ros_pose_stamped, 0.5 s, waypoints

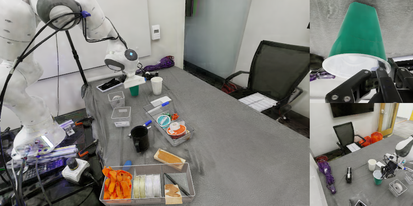R 500 278 122, 2 66 -75, -100 4 0, 9. Camera 260 -731 621, 33 75 -57, 89 -44 -7
pose: {position: {x: 0.5004, y: 0.2776, z: 0.1216}, orientation: {x: -0.649, y: 0.675, z: 0.244, w: 0.253}}
gripper: {position: 0.0089}

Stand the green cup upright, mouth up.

pose: {position: {x: 0.5060, y: 0.2783, z: 0.1140}, orientation: {x: -0.657, y: 0.669, z: 0.232, w: 0.260}}
gripper: {position: 0.0359}
